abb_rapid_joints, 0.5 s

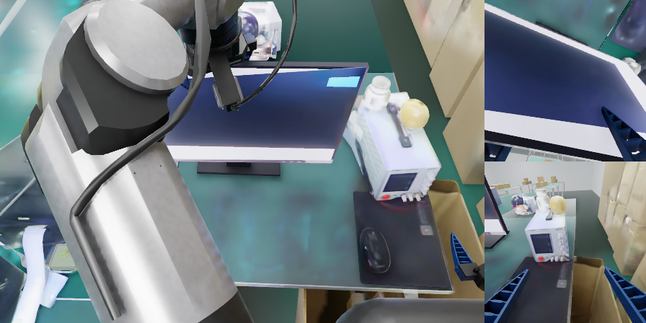R joints 32 -12 7 -116 68 -5 -15, 348 -225 157, 96 11 -25, 11 -99 -3, 101. L joints 63 162 64 -60 -60 -60 48, 585 294 365, 34 4 -94, -37 93 -9, 101. Camera -1 203 864, 60 5 -80, 3 -100 -4
T_ROB_R: MoveAbsJ [32.2,-11.9,7.2,-116.2,67.5,-4.9,-14.7], vmax, fine, tool0;
T_ROB_R: g_MoveTo 101.0;
T_ROB_L: MoveAbsJ [63.4,161.6,63.6,-59.8,-60.4,-59.7,47.9], vmax, fine, tool0;
T_ROB_L: g_MoveTo 101.0;

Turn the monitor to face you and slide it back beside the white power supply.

T_ROB_L: MoveAbsJ [63.3,163.4,62.6,-57.1,-59.7,-57.1,35.5], vmax, fine, tool0;
